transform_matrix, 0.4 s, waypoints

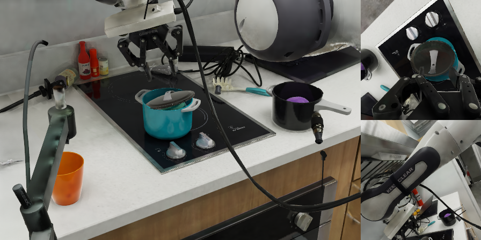R 732 219 149, 2 -26 -96, 25 94 -25, 50. Camera -276 404 599, 85 -19 -48, -22 -98 0
matrix: -0.968 0.249 0.024 0.732 0.234 0.936 -0.264 0.219 -0.088 -0.250 -0.964 0.149; gripper: 0.050

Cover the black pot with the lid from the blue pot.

matrix: -0.970 0.242 0.019 0.734 0.229 0.939 -0.258 0.220 -0.080 -0.246 -0.966 0.147
